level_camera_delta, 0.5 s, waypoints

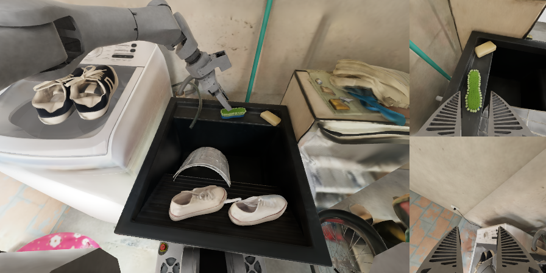R 96 -44 556, -72 18 67, 47 84 27, 83. L 94 458 563, 54 84 7, 12 0 -99, 57. Base. Head 0 51. Camera 546, 0 77 64, 100 1 0

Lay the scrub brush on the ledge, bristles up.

R500500500500500500501 L471440483500500500502
